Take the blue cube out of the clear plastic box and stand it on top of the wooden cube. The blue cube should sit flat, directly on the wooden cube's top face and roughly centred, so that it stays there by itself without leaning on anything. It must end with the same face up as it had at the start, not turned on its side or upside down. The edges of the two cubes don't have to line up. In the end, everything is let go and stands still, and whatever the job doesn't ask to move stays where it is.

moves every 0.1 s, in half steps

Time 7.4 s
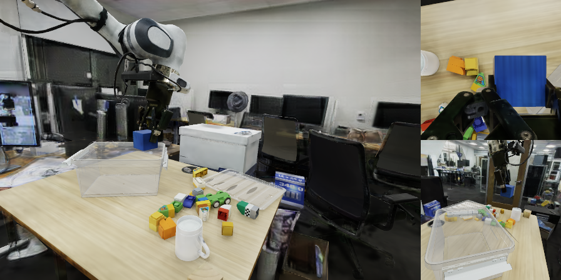C514 R455541398480594471423503563052e386440339

R588528360505516505490
R590540363505516505490
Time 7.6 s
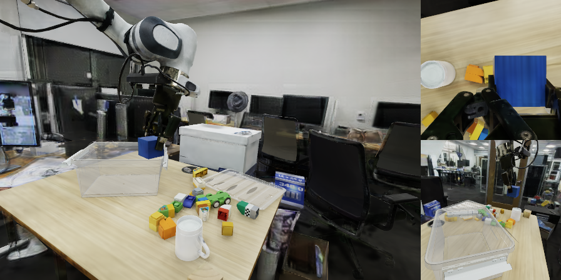C514 R461543389479594472425503567052e387439337

R591548367505516503490
R594558371505514503490
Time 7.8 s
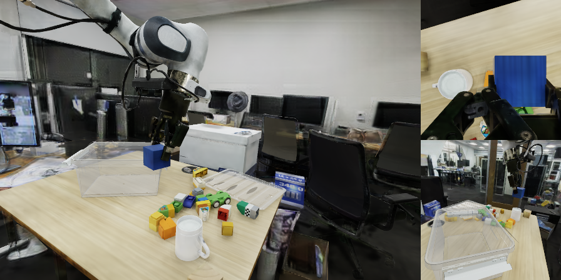C514 R470546376477594475431502572052e390440334

R599568374505512503490
R599578378503508504490
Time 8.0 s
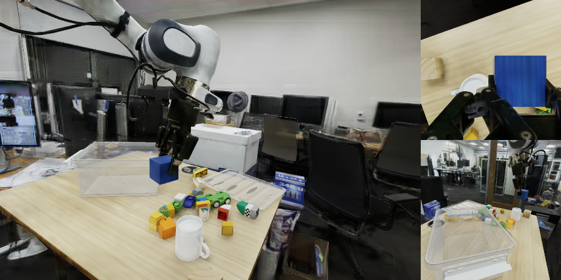C514 R477551365476594476434502575052e393441333

R602586379503506504490
R594584395
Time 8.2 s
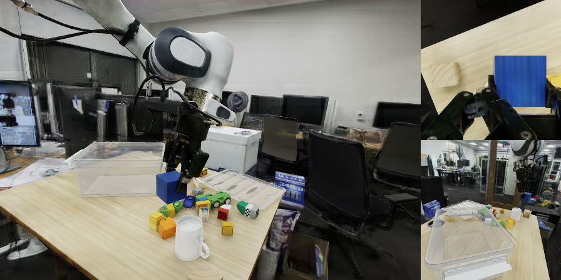C514 R483557355475594477436502577052e398443333

R589578408
R572562438505496503490
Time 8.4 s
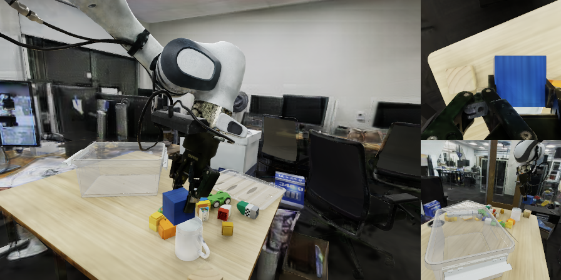C514 R487562348474594477437502578052e401445332

R559548458505494503490
R542528484505494503490
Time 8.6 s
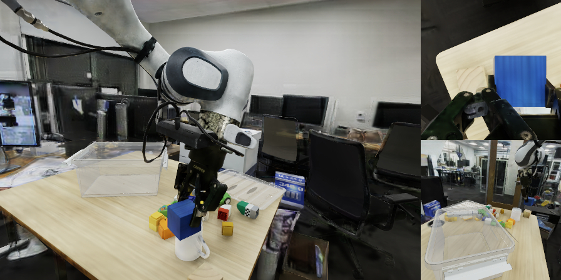C514 R491566342474594476437502578052e405447333

R529514501505494503490
R522506508505494503490
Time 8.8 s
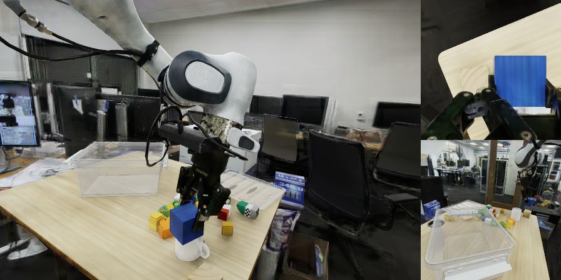C514 R493567342474594476437502578052e406448333

R518502509505496503490
R516502509505496503490
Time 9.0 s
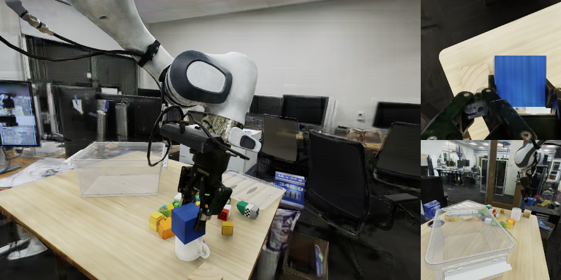C514 R494567342475594476436502577052e407448333

R511504506505496503490
R505504505505498503490
